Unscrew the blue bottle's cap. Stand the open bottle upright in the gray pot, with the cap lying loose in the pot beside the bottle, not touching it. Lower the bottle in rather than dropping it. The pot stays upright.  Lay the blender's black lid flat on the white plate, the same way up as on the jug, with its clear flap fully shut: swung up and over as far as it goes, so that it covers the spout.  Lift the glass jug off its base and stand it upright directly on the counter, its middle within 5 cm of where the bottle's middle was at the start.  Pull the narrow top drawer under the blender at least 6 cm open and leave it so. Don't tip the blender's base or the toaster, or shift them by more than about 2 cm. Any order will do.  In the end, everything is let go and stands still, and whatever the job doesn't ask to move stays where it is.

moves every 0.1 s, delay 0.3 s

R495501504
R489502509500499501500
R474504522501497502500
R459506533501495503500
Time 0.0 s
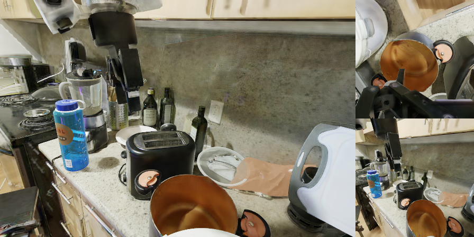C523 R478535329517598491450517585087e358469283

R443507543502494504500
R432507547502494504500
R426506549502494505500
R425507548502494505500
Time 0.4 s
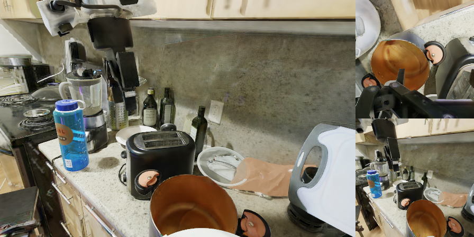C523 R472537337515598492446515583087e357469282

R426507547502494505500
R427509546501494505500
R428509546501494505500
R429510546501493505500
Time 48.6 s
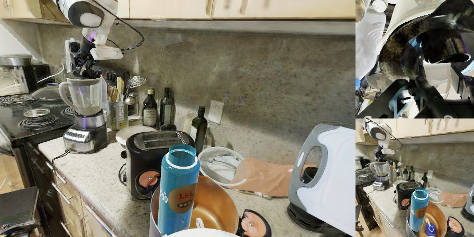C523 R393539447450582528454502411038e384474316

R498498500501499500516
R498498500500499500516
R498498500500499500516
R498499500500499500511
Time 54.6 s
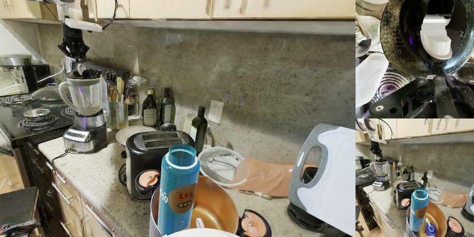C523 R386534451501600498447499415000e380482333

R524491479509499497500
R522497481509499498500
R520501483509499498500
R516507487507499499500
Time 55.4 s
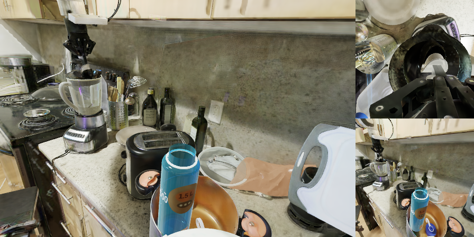C523 R401530441509599508447511416000e377474317

R502504500504499502500
R502504500503499502500
R502504500503499502500
R501498500502499502500
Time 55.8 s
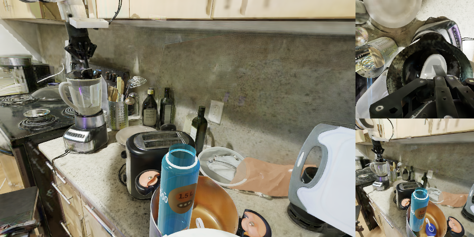C523 R402533440510599510448513416000e376473315

R501492499502499502500
R501490499502499502514
R500489499502499502508
R499488499503499503525
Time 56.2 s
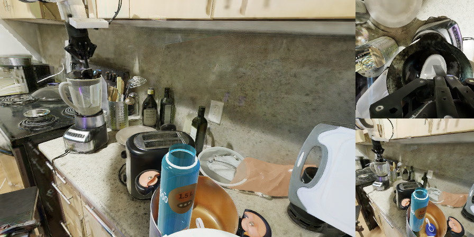C523 R403533440509599510448514416000e376473314

R498488499503499504516
R499488499503499504533
R499489499503499504524
R499490500503499504526
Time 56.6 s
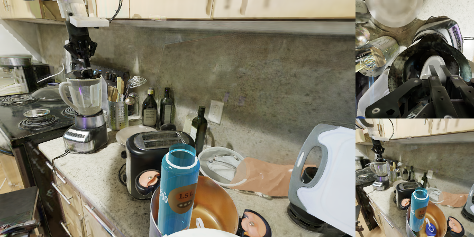C523 R403531439508599511448514416015e376472313

R498491500502499503518
R498492500502499503512
R498493500502499502500
R498493501
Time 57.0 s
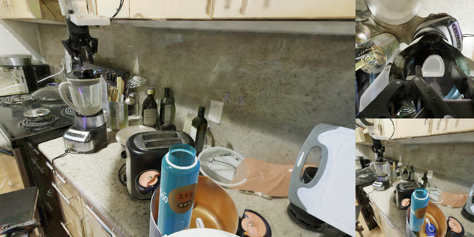C523 R403529439506599513448514416049e375472312

R498494501
R498495501
R498495501
R499495501
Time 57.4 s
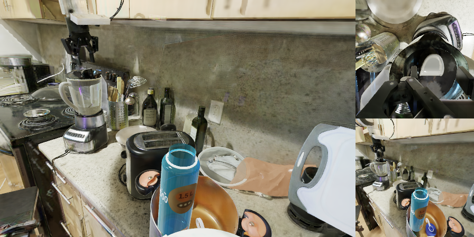C523 R403529439505599514448514416057e375472312

R500496501
R500498501
hold
hold
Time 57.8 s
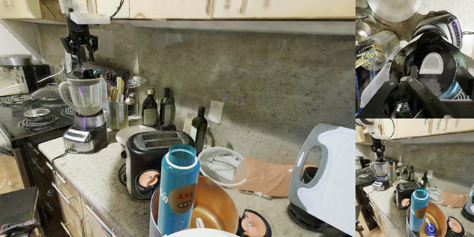C523 R403528439504599515448514416057e375472312

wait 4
R500507502501500502500
R500513503502499504500
R501523505503498506500
R502530505504498507500
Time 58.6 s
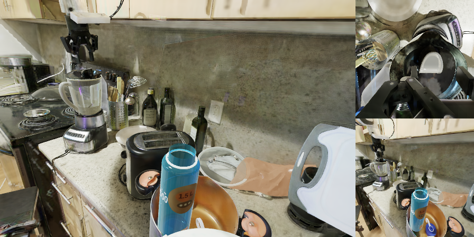C523 R403527439503599515448515416057e375472311

R502529504503498506500
R502525502503498504500
R501516501502499502500
R500509501
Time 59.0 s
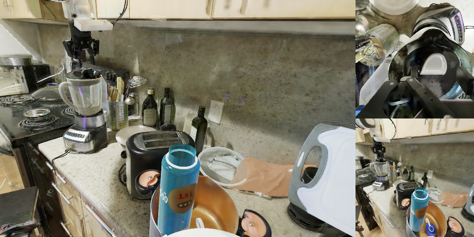C523 R403532440497598518449514415057e376472311

R500504500
hold
R500502499500500500460
R500502499500500500460
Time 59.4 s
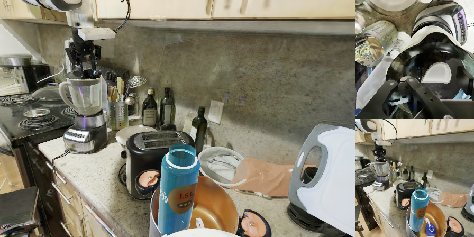C523 R403537441494598520449514415057e376472311

R500502499500500500460
R500501499500500500460
R500501499500500500461
R500501499500500500461
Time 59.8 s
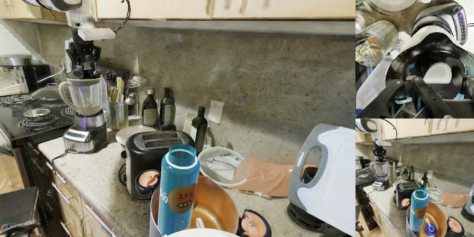C523 R403537441494598520449514415042e376472311

R500501499500500500461
hold
hold
hold
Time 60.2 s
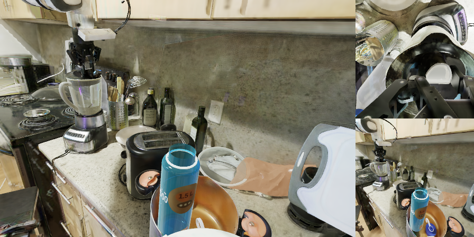C523 R403537441494598520449514415038e376472311

hold
R500493499
R500485499
R500469499
R501453499
R511449494
R521452489
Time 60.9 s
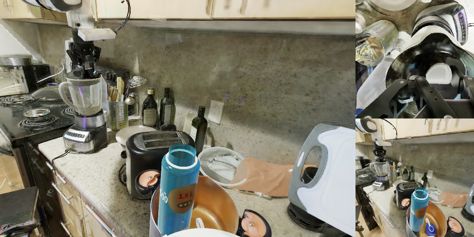C523 R403537441494598520449514415038e376471311

R542468478
R559482469
R571493462
R576499459
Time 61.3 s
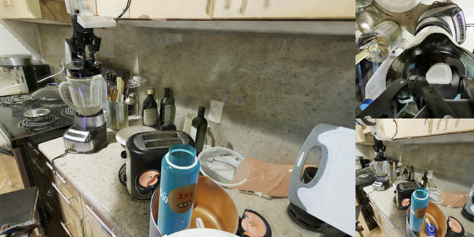C523 R407526439495598521449516415038e376471309

R567511463
R557521469
R541538481
R532551494
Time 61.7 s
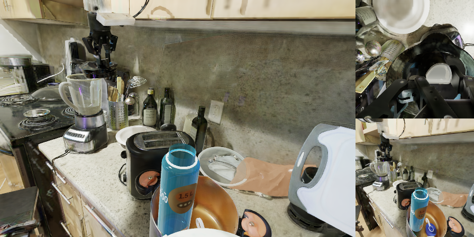C523 R429525428495598521449516416038e378471307

R522567508
R516579516
R514585522
R514586525
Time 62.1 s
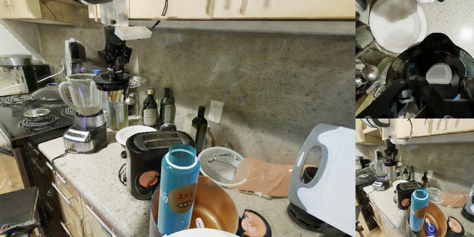C523 R443537420494598519449514415038e381471307

R517581532
R521576539
R526566547
R532559554
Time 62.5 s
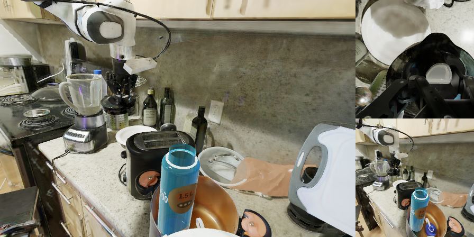C523 R447563424494598519448513415038e387474313

R533546556
R534537556
R528525547
R523516538
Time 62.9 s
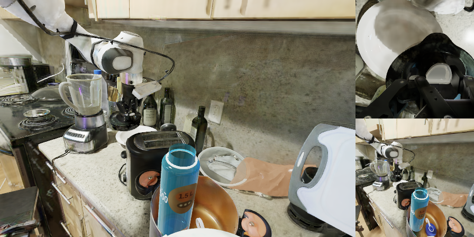C523 R453584432493598520448513415038e396481323

R516507528
R512500521
R508497515
R506496512
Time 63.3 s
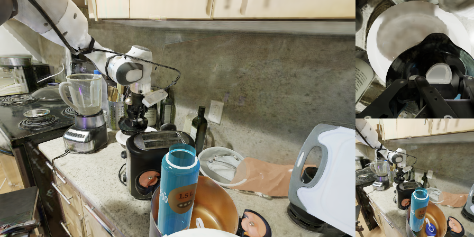C523 R459593442493598520449514415038e404490332

R505497510
R505498509
R504498508
R503497507
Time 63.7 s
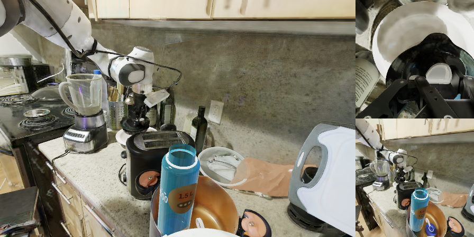C523 R460593444493598521449515415038e405492333

R502496505
R501496503
R500497501
hold
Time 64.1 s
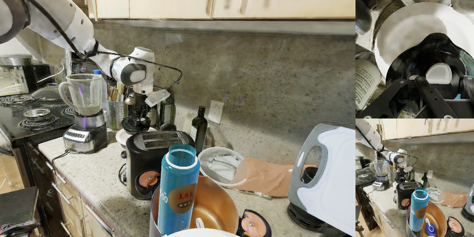C523 R461594445494598520450514415038e406494335

hold
hold
hold
hold
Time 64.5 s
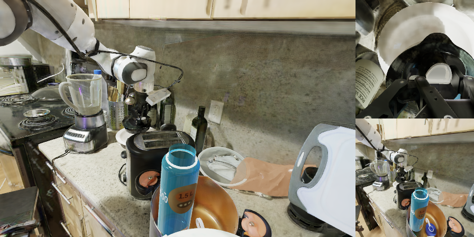C523 R462593446494598520449514415038e406494335

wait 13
R501505501
R502512503
R504526507
R507539511
R508542513
R509540514
R508531514
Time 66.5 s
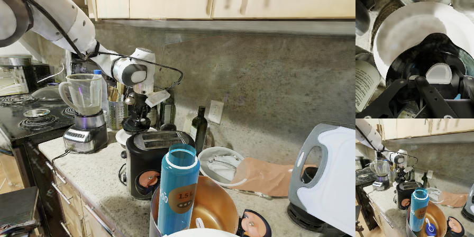C523 R461596445493598519449512415038e406495336

R508523513
R508517513502499498490
R508514513502499498490
R507510512502499498490
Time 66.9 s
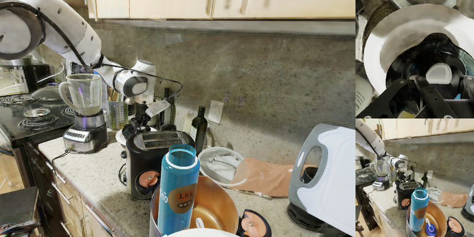C523 R461607446492598518448512415038e409499338

R507507512502499498490
R507505512502499498490
R507504512502499498490
R506504512502499498490
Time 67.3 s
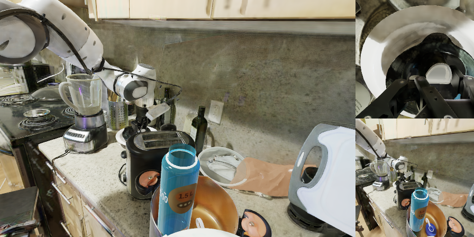C523 R462610446493598518448512415038e410501339

R506504512502499498490
R505504510
R504504507
R503502504
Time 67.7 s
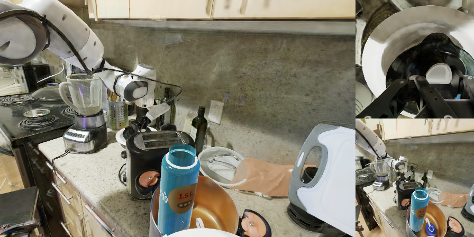C523 R462610447493598519448513415038e410501340

R503501501
hold
R500500498
R499500498
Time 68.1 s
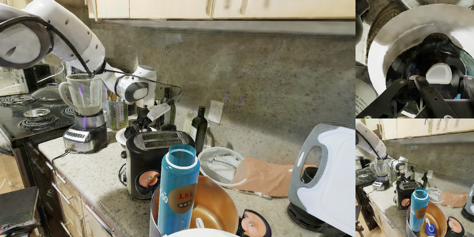C523 R463611449494598520449514415038e410503341

R499500498
R499500498
R499500498
R499500498
R499500498
R499500498
R499500498
R499500498
R499500498
R499500498
R499500498
R499500498
R498500498500500501519
R498500498500500501519
R498500498500500500519
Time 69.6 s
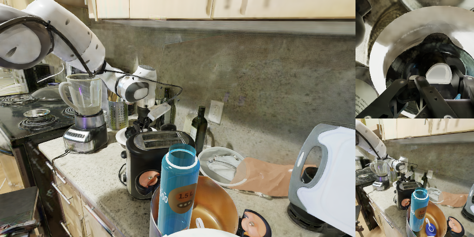C523 R464611450495598520449515415038e410503341

R498500499500500500513
R498499500500500500505
R498498501
R498498501
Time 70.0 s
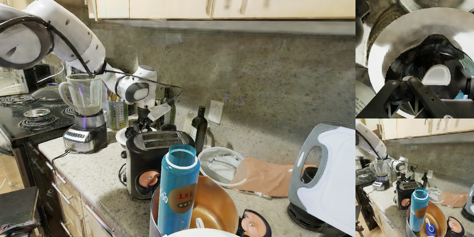C523 R464612449494598520449514415055e410503341

R498498501
R499498501
R499498500
hold
hold
